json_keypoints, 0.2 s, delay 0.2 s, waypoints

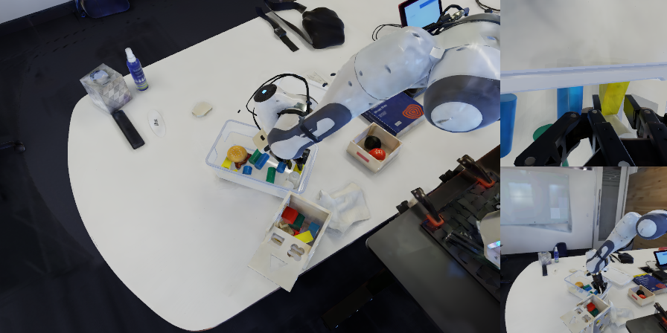R 535 247 38, -24 -23 -94, -77 -55 33, 33. Camera 122 690 968, 45 -28 -85, -55 -84 -1
{"arm": {"points": [563.7, 275.4, 151.2, 555.8, 262.0, 29.2, 515.1, 232.7, 46.7]}}

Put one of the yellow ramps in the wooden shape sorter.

{"arm": {"points": [566.4, 256.4, 152.5, 559.6, 243.6, 29.7, 513.7, 211.2, 50.2]}}
